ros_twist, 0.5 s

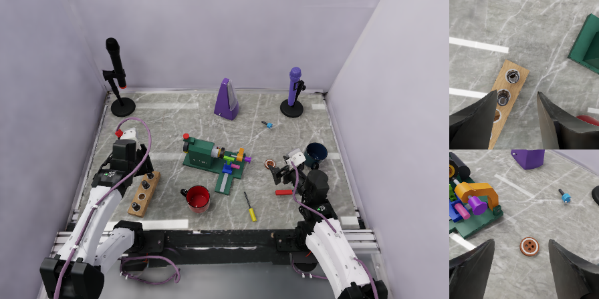R 255 -217 166, 86 47 -17, 50 -85 18, 67. L 250 286 163, 70 5 -71, 19 -98 12, 50. Camera -165 17 978, 51 -4 -86, -2 -100 3

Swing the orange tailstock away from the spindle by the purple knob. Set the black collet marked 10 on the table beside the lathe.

right_twist: {linear: {x: 0.011, y: 0.038, z: -0.033}, angular: {x: -0.31, y: -0.13, z: 0.31}}
right_gripper: {position: 0.059}
left_twist: {linear: {x: -0.040, y: 0.015, z: -0.101}, angular: {x: 0.08, y: 0.43, z: 0.07}}
left_gripper: {position: 0.046}
